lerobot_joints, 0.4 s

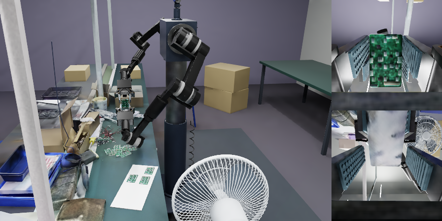R joints -43 58 -84 150 29 72, 387 110 306, 0 95 -32, -100 0 0, 56. L joints 56 55 -48 -4 -83 147, 387 107 267, -1 -99 13, 100 -1 0, 43. Torso joints 404. Base. Camera 370 1842 865, -13 -93 -34, -99 14 0
{"right_j1.pos": -42.9, "right_j2.pos": 57.9, "right_j3.pos": -83.9, "right_j4.pos": 150.2, "right_j5.pos": 28.6, "right_j6.pos": 72.1, "right_grip.pos": 67, "left_j1.pos": 56.0, "left_j2.pos": 55.1, "left_j3.pos": -48.1, "left_j4.pos": -3.8, "left_j5.pos": -83.2, "left_j6.pos": 146.5, "left_grip.pos": 51, "t1.pos": 403.9, "forward.pos": 0.0, "left.pos": 0.0, "turn_left.pos": 0.0}

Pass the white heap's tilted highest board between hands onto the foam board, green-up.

{"right_j1.pos": -39.2, "right_j2.pos": 44.5, "right_j3.pos": -93.8, "right_j4.pos": 146.4, "right_j5.pos": 32.0, "right_j6.pos": 78.7, "right_grip.pos": 69, "left_j1.pos": 52.9, "left_j2.pos": 36.8, "left_j3.pos": -63.6, "left_j4.pos": 4.3, "left_j5.pos": -74.7, "left_j6.pos": 144.0, "left_grip.pos": 42, "t1.pos": 403.9, "forward.pos": 0.0, "left.pos": 0.0, "turn_left.pos": 0.0}
